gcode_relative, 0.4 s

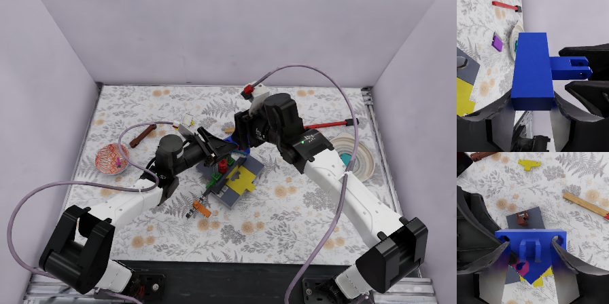R 397 -13 253, 58 61 -54, 62 -76 -19, 47. L 370 17 206, 61 -77 -19, -5 -28 96, 36. Camera -5 10 909, 46 2 -89, 2 -100 0

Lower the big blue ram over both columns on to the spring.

T1 G91 G1 X0.6 Y0.5 Z-0.1 A0.0 B0.0 C0.0 S3.2
T2 G91 G1 X-0.3 Y0.1 Z1.6 A-0.1 B-0.2 C0.0 S0.0
